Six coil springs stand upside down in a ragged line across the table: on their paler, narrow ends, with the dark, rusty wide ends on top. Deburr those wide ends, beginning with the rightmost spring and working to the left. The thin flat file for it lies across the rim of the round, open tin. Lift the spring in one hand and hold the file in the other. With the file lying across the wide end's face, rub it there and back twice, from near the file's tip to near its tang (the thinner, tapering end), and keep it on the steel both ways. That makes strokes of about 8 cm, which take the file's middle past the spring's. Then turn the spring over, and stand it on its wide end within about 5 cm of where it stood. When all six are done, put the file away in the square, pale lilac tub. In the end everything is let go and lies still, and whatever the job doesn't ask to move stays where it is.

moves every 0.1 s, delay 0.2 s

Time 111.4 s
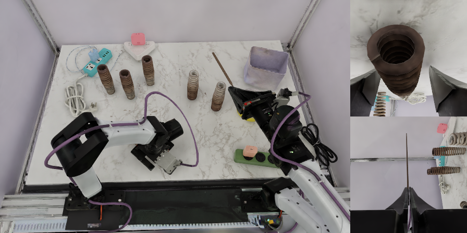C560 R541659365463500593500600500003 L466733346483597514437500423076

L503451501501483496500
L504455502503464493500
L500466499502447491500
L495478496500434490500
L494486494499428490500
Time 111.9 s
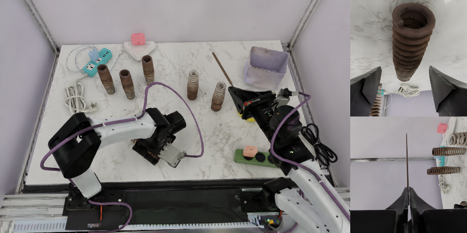C560 R541659365463500593500600500003 L469723348484598514449504414076

L497489492499426489500
L501490492499424488500
L503489494499424488500
L505489496499423489500
L505491499497423491500
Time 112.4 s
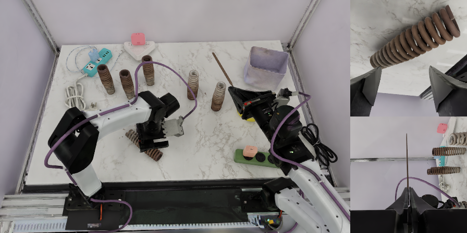C560 R541659365463500593500600500003 L466720347489599503528506404076

L504492501495423493500
L503493504493423495500
L503495506490424496500
L502497506488424497500
L502497507488424497500
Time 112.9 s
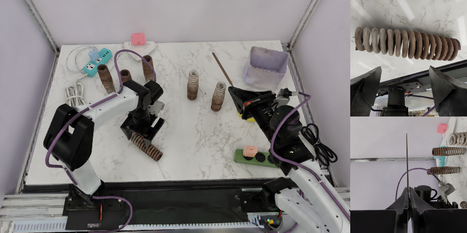C560 R541659365463500593500600500003 L464720348498600493592499462076

L502496507487425497500
L501498505486425497500
L501499503487436497500
L503497504490446498500
L506493506496465498500
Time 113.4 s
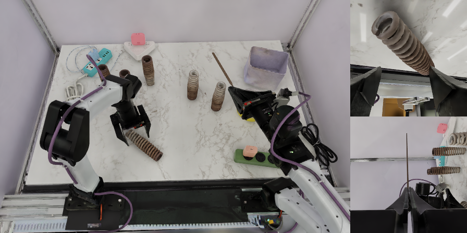C560 R541659365463500593500600500003 L461721350510598481588499547076

L507491506500478497500
L505491505501488497500
L503492504502492498500
L502493503502494498500
L501493503502495498500
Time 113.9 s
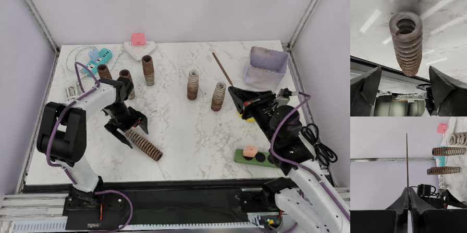C560 R541659365463500593500600500003 L462722350517596480567504574076

L501493502501497498500
L500496502
L501498500
hold
hold
